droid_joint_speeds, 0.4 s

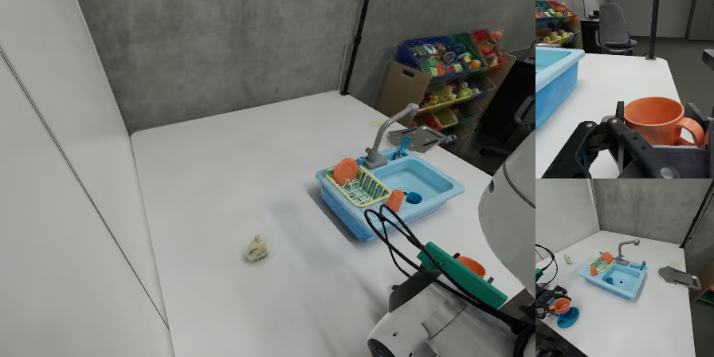R joints 41 51 -4 -129 -57 101 -1, 339 -19 109, 11 -98 -16, -99 -11 1, 68. Camera 285 537 640, 66 -36 -66, -47 -88 2

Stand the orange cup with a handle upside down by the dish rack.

[-0.01, 0.00, 0.01, 0.00, -0.01, 0.00, 0.00, 0.69]
